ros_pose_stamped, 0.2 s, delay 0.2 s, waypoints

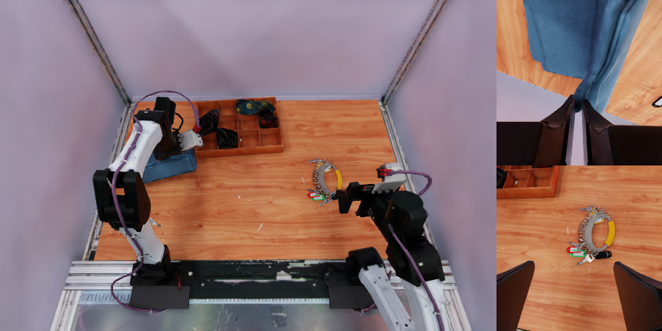R 178 -265 251, 92 18 -34, 15 -98 -12, 88. L 363 327 135, 20 6 -98, -93 -30 -21, 9. Camera -167 25 972, 51 1 -86, 0 -100 -1
right_pose: {position: {x: 0.1777, y: -0.2645, z: 0.2512}, orientation: {x: -0.819, y: -0.028, z: -0.565, w: 0.091}}
right_gripper: {position: 0.0884}
left_pose: {position: {x: 0.3630, y: 0.3269, z: 0.1352}, orientation: {x: -0.804, y: 0.585, z: -0.064, w: 0.086}}
left_gripper: {position: 0.0090}

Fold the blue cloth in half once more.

right_pose: {position: {x: 0.1777, y: -0.2645, z: 0.2514}, orientation: {x: -0.819, y: -0.028, z: -0.565, w: 0.091}}
left_pose: {position: {x: 0.4115, y: 0.3448, z: 0.1273}, orientation: {x: -0.793, y: 0.604, z: -0.042, w: 0.061}}
left_gripper: {position: 0.0000}
